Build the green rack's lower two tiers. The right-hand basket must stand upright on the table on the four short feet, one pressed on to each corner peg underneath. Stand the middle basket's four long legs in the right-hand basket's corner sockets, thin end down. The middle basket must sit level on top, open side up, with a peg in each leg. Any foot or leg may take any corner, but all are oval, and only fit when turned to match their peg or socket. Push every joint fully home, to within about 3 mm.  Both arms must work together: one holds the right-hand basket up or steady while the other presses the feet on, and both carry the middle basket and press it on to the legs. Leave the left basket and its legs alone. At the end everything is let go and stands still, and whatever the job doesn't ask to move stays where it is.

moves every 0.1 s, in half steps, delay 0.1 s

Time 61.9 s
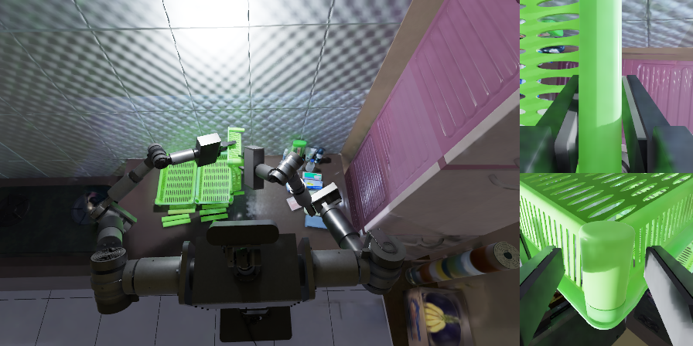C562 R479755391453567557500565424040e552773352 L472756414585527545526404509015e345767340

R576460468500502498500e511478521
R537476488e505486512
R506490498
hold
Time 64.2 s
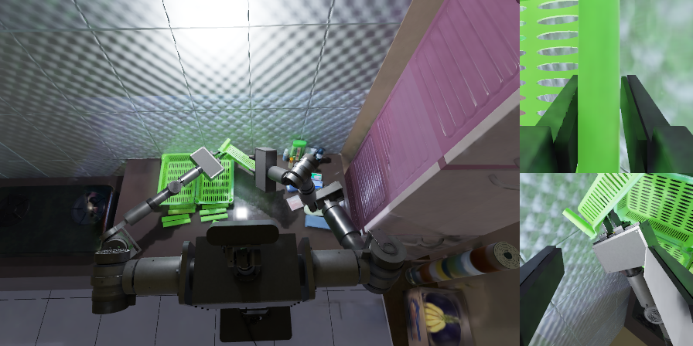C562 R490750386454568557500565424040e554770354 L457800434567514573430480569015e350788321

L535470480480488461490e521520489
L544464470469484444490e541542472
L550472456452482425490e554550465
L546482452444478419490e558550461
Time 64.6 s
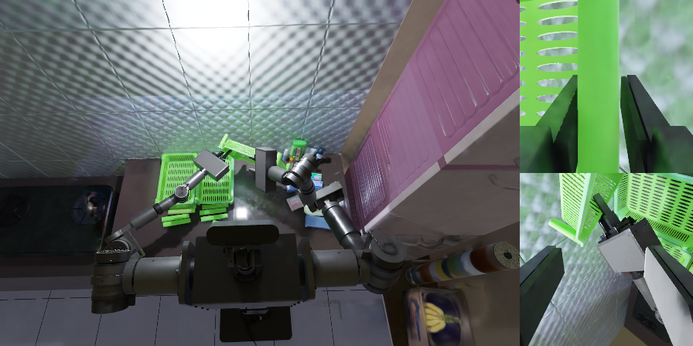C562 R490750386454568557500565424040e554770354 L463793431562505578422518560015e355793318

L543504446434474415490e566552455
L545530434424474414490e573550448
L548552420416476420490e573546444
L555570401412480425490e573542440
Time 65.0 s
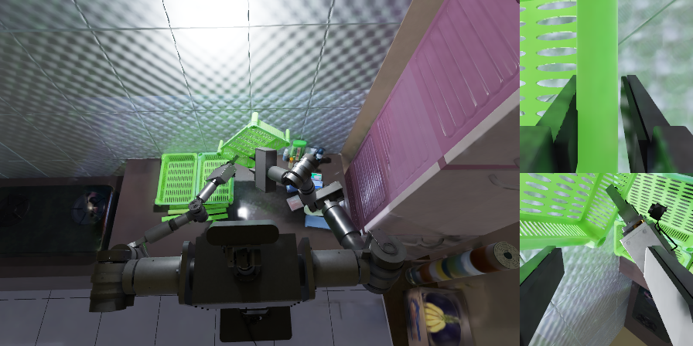C562 R490750386454568557500565424040e554770354 L471796419550514586449585516015e368803309

L564574385413482434490e571536439
L570570375417486446490e567528443
L571558371426492456490e559522449
L562538383440496465490e548516456
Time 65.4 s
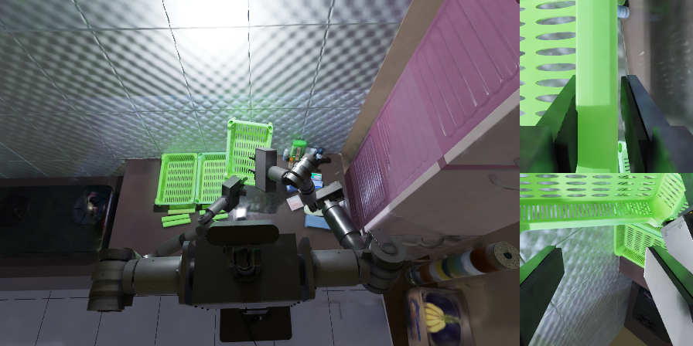C562 R490750386454568557500565424040e554770354 L484812395551544574494588452015e382810298

L547526406455500476490e536510466
L529510445475500487490e523506481
L511502479490500496490e510502495
L502500496
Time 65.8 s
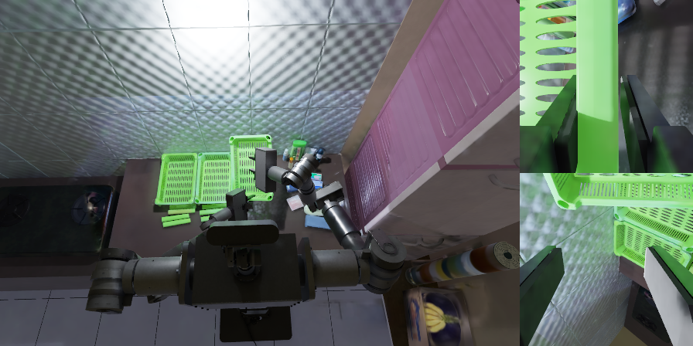C562 R490750386454568557500565424040e554770354 L492817378558555560508570429015e389812291

hold
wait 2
L506514502494500504490e511498513
L518552509474496509490e540492540
L530580509451490516490e573482570
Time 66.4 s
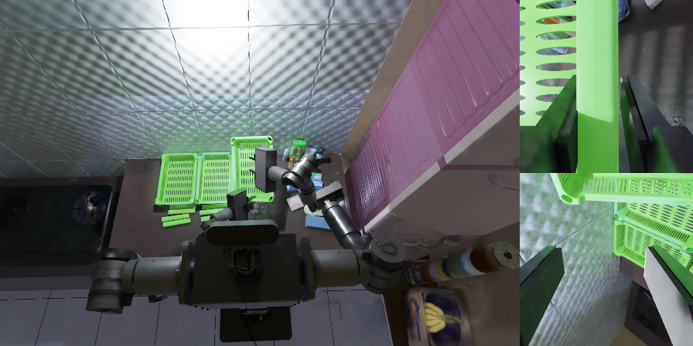C562 R490750386454568557500565424040e554770354 L493820377557559557507566425015e392811294

L538580500441490521490e594470589
L541556484441494521490e596460589
L535528474451496518490e582458574
L525506479469498512490e554470547
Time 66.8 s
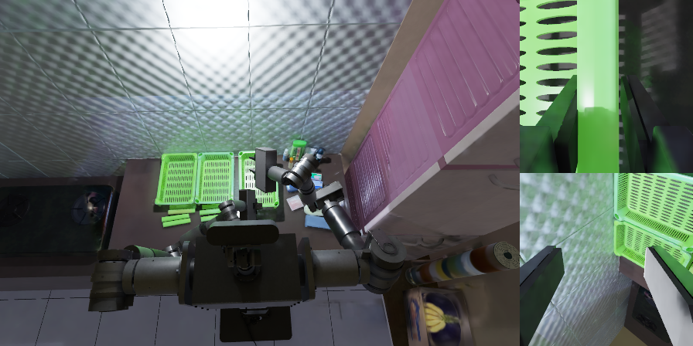C562 R490750386454568557500565424040e554770354 L500837374543586527505528404015e407806309

L512496497490500505490e525486521
L504496502
hold
hold
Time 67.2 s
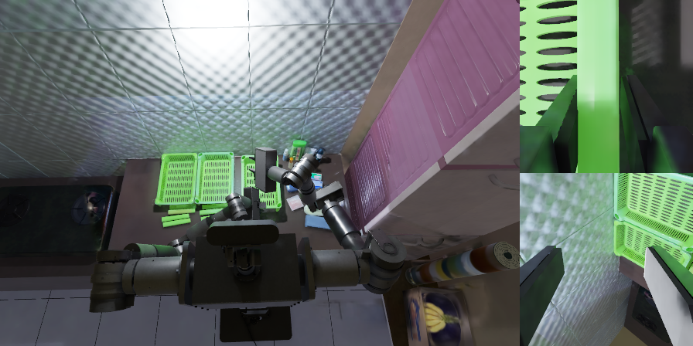C562 R490750386454568557500565424040e554770354 L502837372539590520504520402015e413802314

hold
L500508500500502498490
L500518500
L498522500
L498522500
L498520500
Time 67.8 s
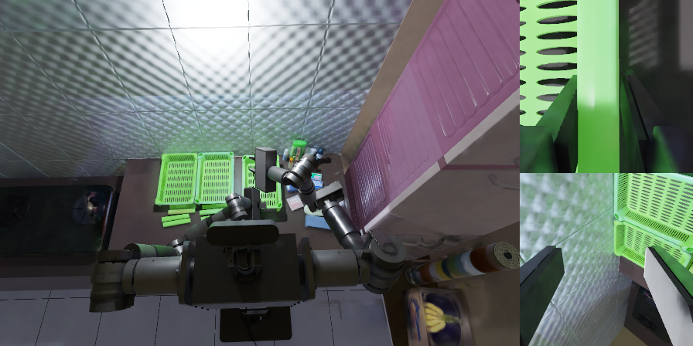C562 R490750386454568557500565424040e554770354 L503839373541589520503520402015e413803314

L498518500
L500514500
L500512498
L498510498
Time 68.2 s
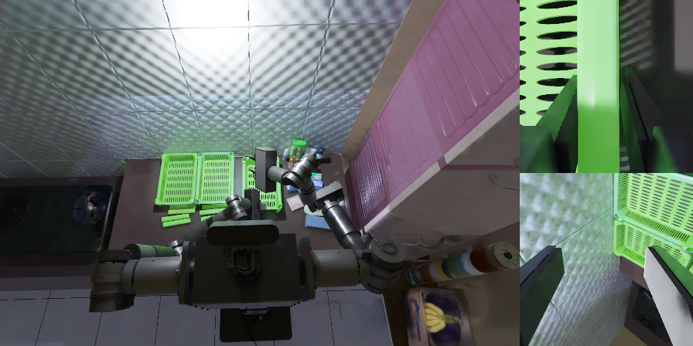C562 R490750386454568557500565424040e554770354 L503842373541589520503520402015e412803313

L498510500
L500508500
L500506500
L500502500500500500524
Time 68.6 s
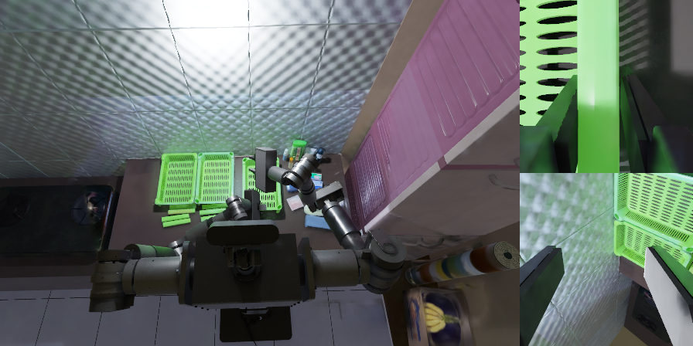C562 R490750386454568557500565424040e554770354 L503844373541589520503520402015e411804312

L498500500500500500524
L498500500500500500513
hold
hold
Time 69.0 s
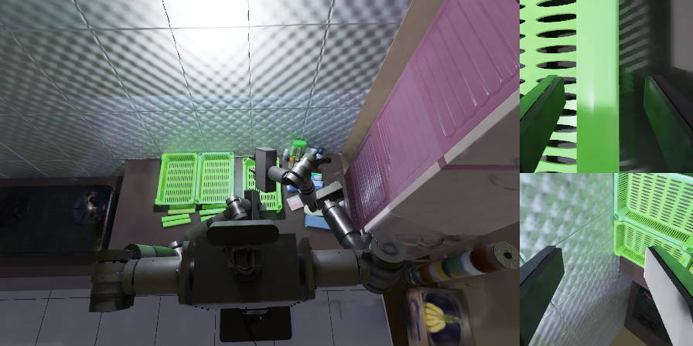C562 R490750386454568557500565424040e554770354 L503844373541589520503520402038e411804312

hold
L494486498
L488474495
L478452491e500502496
L471432487e500500500
L473428487
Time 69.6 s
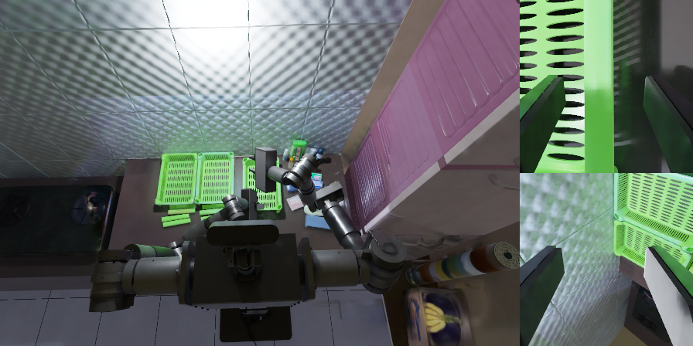C562 R490750386454568557500565424040e554770354 L498837371540590520503520402038e411804312

L475436489
L486464493
L496490500
hold
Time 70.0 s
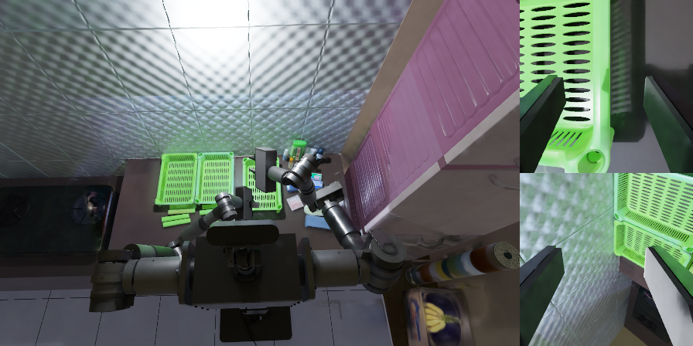C562 R490750386454568557500565424040e554770354 L494827369541589520503520402038e410804313

hold
L500500504e498500500
L495504516504498498500e490502499
L490506532512496497500e480504497
L484510545516494499500e472506497
L477512557520492499500e464506498
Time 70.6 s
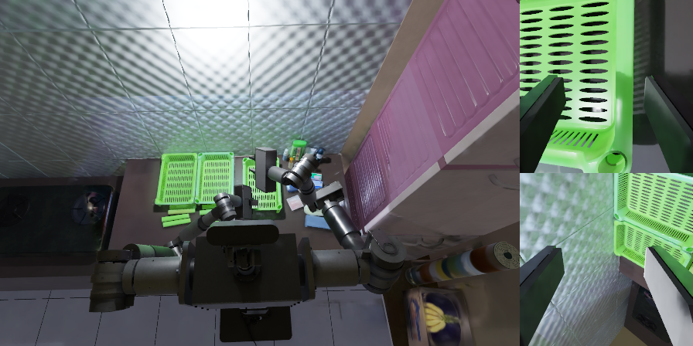C562 R490750386454568557500565424040e554770354 L493827374542587526506526404038e407804313

L471510569526492499500e454506496
L464508572532494500500e446508495
L460502576536496500500e440506493
L456496578540500502500e434504493
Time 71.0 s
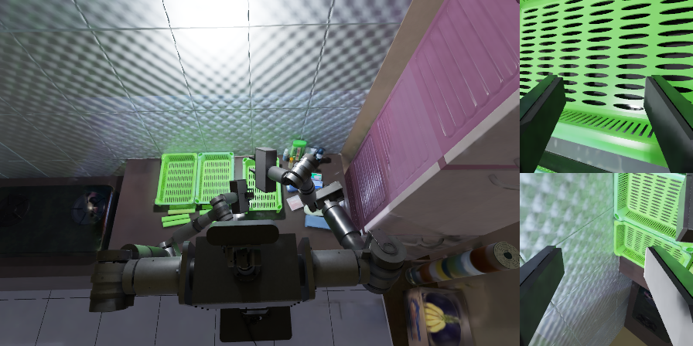C562 R490750386454568557500565424040e554770354 L487827390542578547512547412038e398805312

L454490574542504504500e430502493
L459482564546508504500e426500490
L463474552548512506500e422496490
L470472535546518508500e422492490
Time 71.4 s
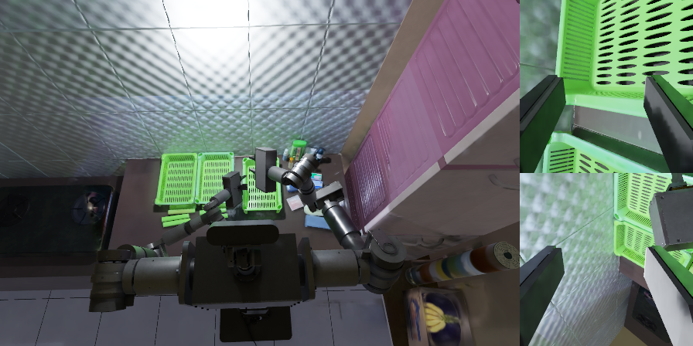C562 R490750386454568557500565424040e554770354 L480822406543558569508574433038e384805310

L475474519546524510500e421488488
L484478499545528512500e419486488
L493484480541534514500e421482488
L498494460537538516500e422478488
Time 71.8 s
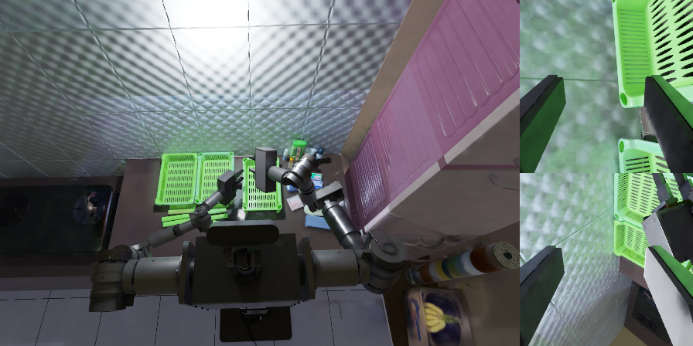C562 R490750386454568557500565424040e554770354 L477815408555534576492593464038e368803308

L501504444535540518500e426476488
L502520428531542520500e430474489
L498532418525542519500e434472489
L494542412521540521500e440472489
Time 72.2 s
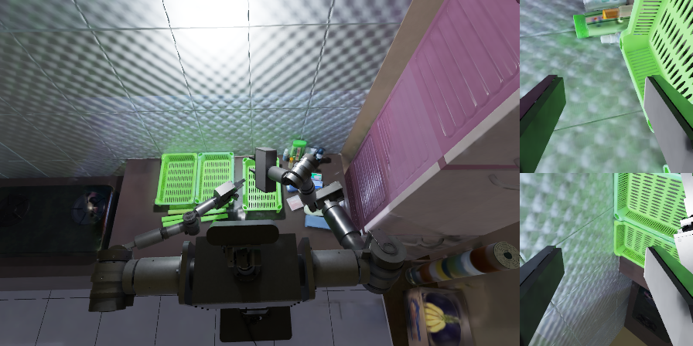C562 R490750386454568557500565424040e554770354 L479815395574523564474596495038e353798306

L491548409517540521500e446472491
L484550411513538519500e452472492
L478550419509532518500e458474492
L478548429507528516500e464476494
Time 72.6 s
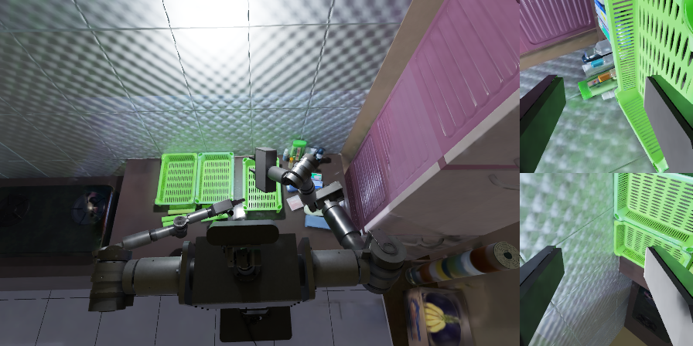C562 R490750386454568557500565424040e554770354 L478825375586528543462591516038e342793304

L479542441505524512500e474484491
L482530455502516508500e480488493
L487518475502508506500e488492497
L494506492e496496500
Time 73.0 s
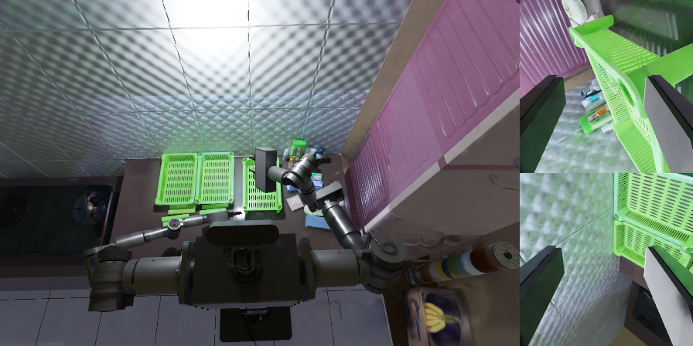C562 R490750386454568557500565424040e554770354 L474832364589534530458587526038e337789303

hold
hold
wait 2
L504496498502502500500e502500502
L514484491508510500500e506502506
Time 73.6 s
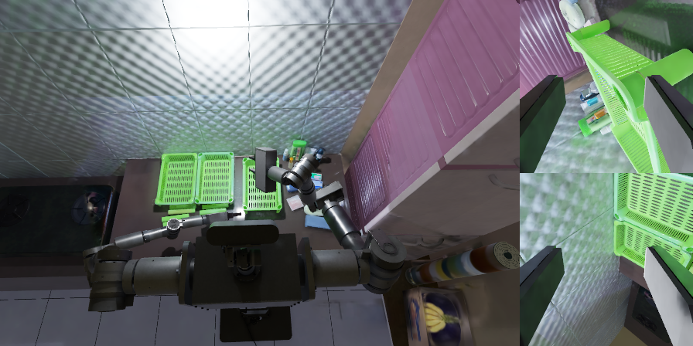C562 R490750386454568557500565424040e554770354 L474833363589535529457586527038e336789303

L525470479518520499500e510504508
L534460470526530499500e513504513
L536460460532538502500e519506519
L534462456538542506500e521506521
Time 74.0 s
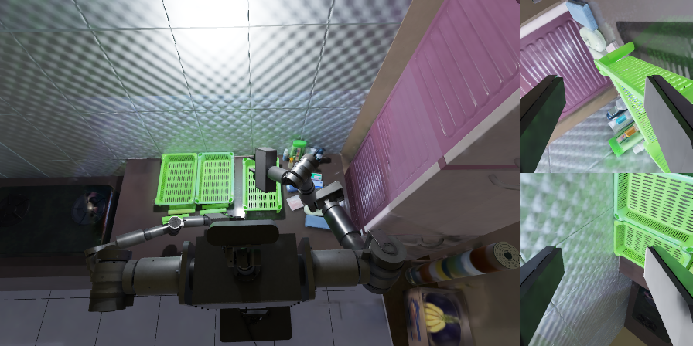C562 R490750386454568557500565424040e554770354 L479828355593532517464580547038e338790305

L528472453542544510500e525506523
L516488453547548514500e527506525
L502504460547550518500e529506527
L489518473547548522500e531506530
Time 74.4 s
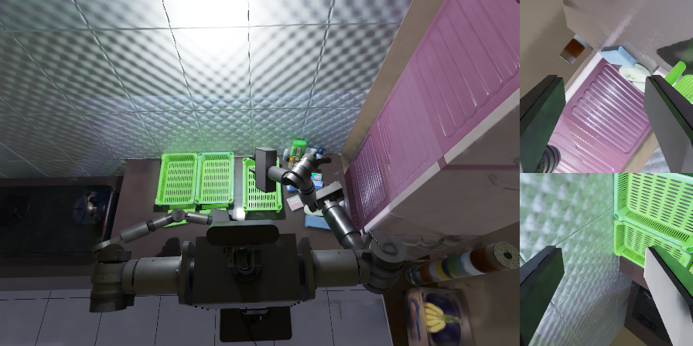C562 R490750386454568557500565424040e554770354 L483825344591540494481556580038e343791310

L477530489545544526500e531504530
L464538506543540530500e531502530
L453542526540534534500e529502529
L448538537536528534500e527500527
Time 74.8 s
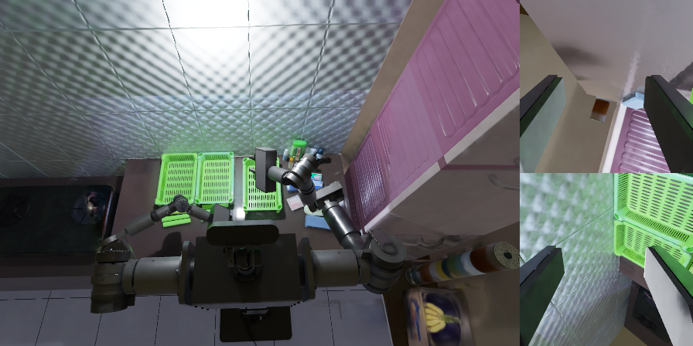C562 R490750386454568557500565424040e554770354 L475834341575563482502524597038e349792315

L446532545532524532500e525500523
L448522545525518527500e521500519
L456516540519512523500e517500515
L466510530515508519500e513498513
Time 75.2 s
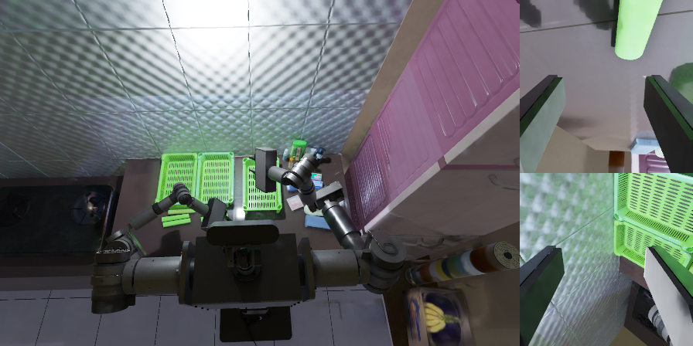C562 R490750386454568557500565424040e554770354 L463841350555582487516505599038e354792320

L483502519507504510500e508498508
L496498508e504500502
hold
hold
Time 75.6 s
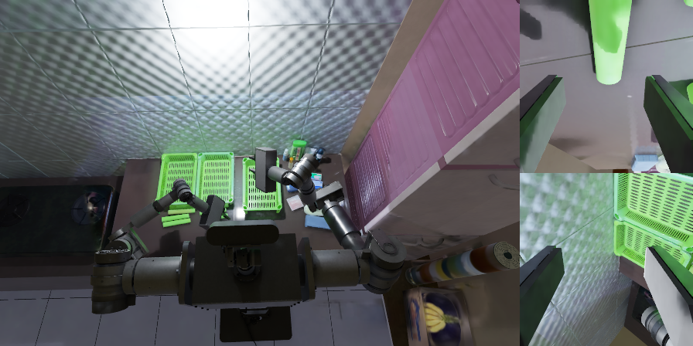C562 R490750386454568557500565424040e554770354 L460841353549586490519501598038e356792322

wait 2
L506510500
L512522499
L516524497
L516524497
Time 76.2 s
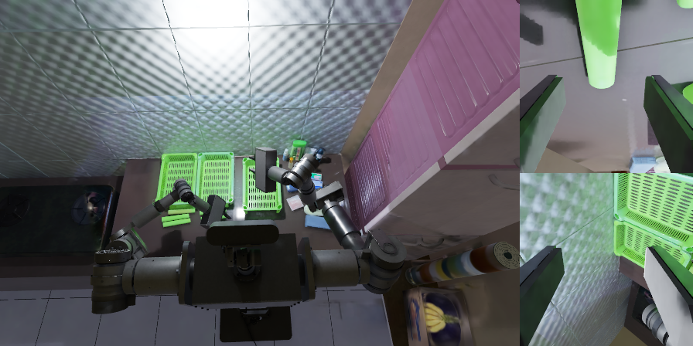C562 R490750386454568557500565424040e554770354 L461844355549587491518500598038e357792321

L510518497e517518483
L506518496e515518479
L510524497
L506518498
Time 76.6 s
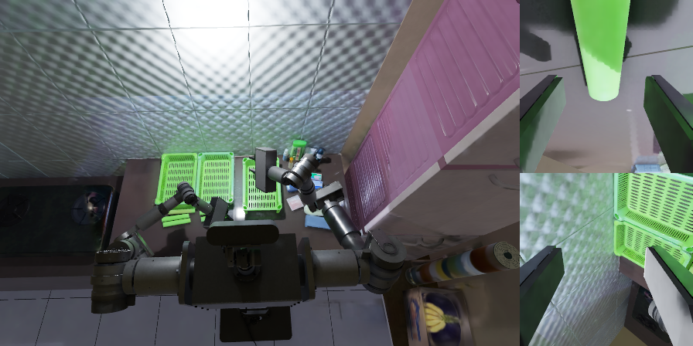C562 R490750386454568557500565424040e554770354 L463848354549587490519500598038e361795319

L502516498
L500520500
L500518498
L500512498
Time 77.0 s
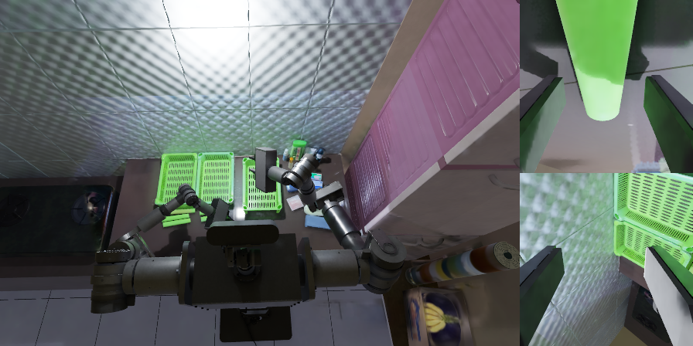C562 R490750386454568557500565424040e554770354 L464852354549587490519500598038e361796318

L500508498
L500504500e505508488
L500502500500500500483e502506490
L502500498500498498483
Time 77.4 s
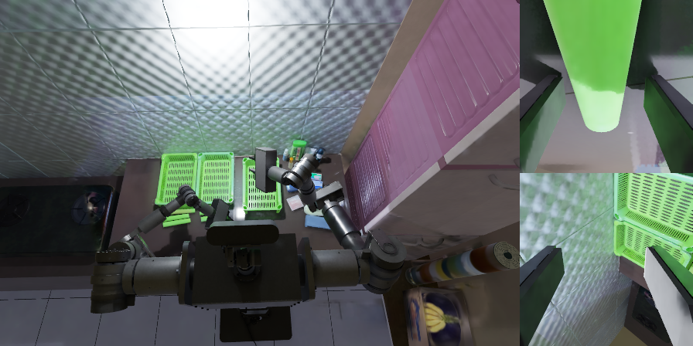C562 R490750386454568557500565424040e554770354 L464854354549586490519500598033e362797317

L500500500500500500494
hold
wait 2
L500488500
L498476500
